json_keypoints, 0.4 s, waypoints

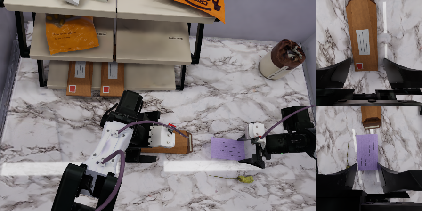R 298 -188 63, 6 75 -66, 99 -10 -3, 67. L 332 125 20, -4 -61 -79, -99 11 -3, 104. Camera 144 210 858, 35 -15 -92, -3 -99 15
{"right": {"points": [291.3, -277.8, 142.2, 255.1, -183.9, 63.7, 341.7, -192.8, 61.4]}, "left": {"points": [336.8, 198.8, 114.2, 270.3, 131.8, 17.7, 393.1, 118.7, 21.3]}}

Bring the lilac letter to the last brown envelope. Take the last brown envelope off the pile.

{"right": {"points": [291.3, -277.8, 142.2, 260.6, -184.4, 63.6, 336.2, -192.2, 61.5]}, "left": {"points": [338.4, 234.2, 97.0, 266.1, 138.0, 35.8, 388.9, 123.1, 39.4]}}
